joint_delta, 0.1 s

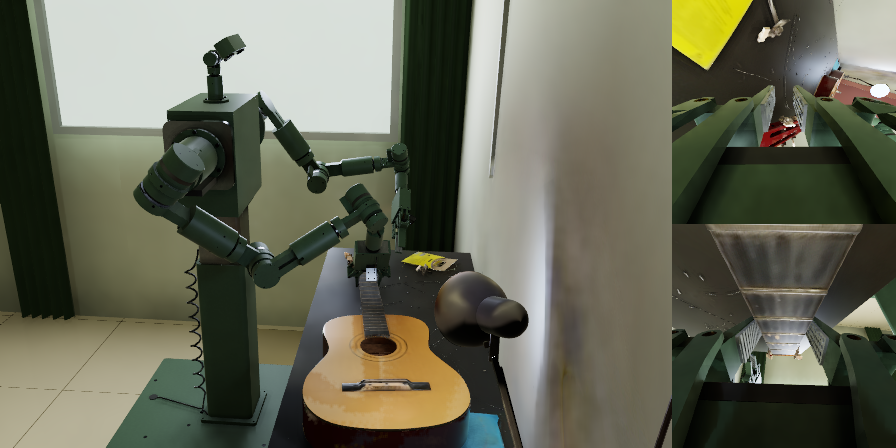R joints 137 -110 76 68 36 -103 -61, 430 -50 85, -9 64 -77, -99 -14 0, 51. L joints -123 -82 92 -65 -65 95 -23, 520 246 81, 2 -84 -54, 29 -51 81, 23. Camera 522 -1773 891, -10 93 -34, 99 11 0

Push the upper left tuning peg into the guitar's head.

R500500500500500500500493 L468506551512527479672499
